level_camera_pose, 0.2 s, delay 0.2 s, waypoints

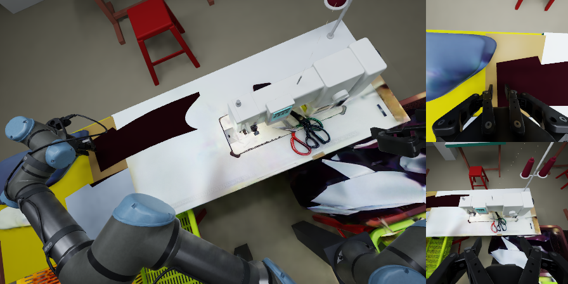R 300 450 132, -18 88 44, 93 1 36, 88. L -635 841 173, 1 100 -1, 91 0 42, 34. Camera 880, -12 97 23, 99 13 0
R575612283482588544593501536088 L341710293501600499591500542034

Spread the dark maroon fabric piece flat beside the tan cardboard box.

L339701284500600499591500542034
